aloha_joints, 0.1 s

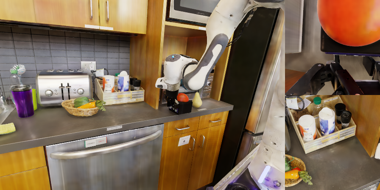R joints 14 8 -14 -141 -55 154 -29, 520 -34 33, 25 -37 -89, -93 15 -33, 45. Camera -50 658 367, 74 -60 -29, -62 -79 5
[0.250, 0.143, -0.249, -2.461, -0.955, 2.696, -0.498, 0.52]

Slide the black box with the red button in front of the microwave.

[0.240, 0.133, -0.262, -2.457, -0.986, 2.696, -0.534, 0.52]
